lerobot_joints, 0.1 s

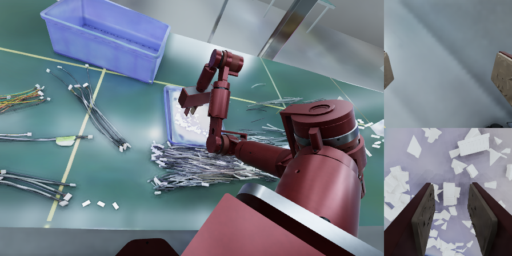R joints 149 -70 -54 -87 -9 127 -25, 467 -589 61, 0 0 -100, -34 -94 0, 25. L joints 62 88 -74 -78 8 52 -20, 517 407 -151, 52 0 -85, -1 -100 -1, 74. Base. Head -52 62. Camera 249 -56 654, 20 -61 -77, -72 -62 31
{"right_j1.pos": 149.3, "right_j2.pos": -70.3, "right_j3.pos": -53.8, "right_j4.pos": -87.3, "right_j5.pos": -9.1, "right_j6.pos": 127.0, "right_j7.pos": -25.4, "right_grip.pos": 34, "left_j1.pos": 62.4, "left_j2.pos": 88.3, "left_j3.pos": -73.8, "left_j4.pos": -77.8, "left_j5.pos": 7.6, "left_j6.pos": 51.9, "left_j7.pos": -19.5, "left_grip.pos": 100, "forward.pos": 0.0, "left.pos": 0.0, "turn_left.pos": 0.0, "pan.pos": -52.0, "tilt.pos": 62.0}

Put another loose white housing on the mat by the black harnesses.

{"right_j1.pos": 148.7, "right_j2.pos": -70.6, "right_j3.pos": -53.5, "right_j4.pos": -86.9, "right_j5.pos": -9.0, "right_j6.pos": 125.9, "right_j7.pos": -25.4, "right_grip.pos": 25, "left_j1.pos": 62.4, "left_j2.pos": 88.3, "left_j3.pos": -73.8, "left_j4.pos": -77.8, "left_j5.pos": 7.6, "left_j6.pos": 51.9, "left_j7.pos": -19.5, "left_grip.pos": 100, "forward.pos": 0.0, "left.pos": 0.0, "turn_left.pos": 0.0, "pan.pos": -51.9, "tilt.pos": 61.9}
